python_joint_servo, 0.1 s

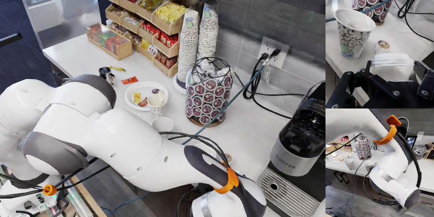R joints -72 47 13 -93 62 110 21, 497 -453 84, 75 52 -41, 65 -67 34, 87. Camera 13 -649 863, 48 55 -69, 75 -66 0
arm.servo_j([-1.254, 0.823, 0.225, -1.623, 1.079, 1.920, 0.368])
arm.gripper.move(0.087)

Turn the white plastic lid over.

arm.servo_j([-1.228, 0.889, 0.199, -1.569, 1.108, 1.880, 0.739])
arm.gripper.move(0.076)
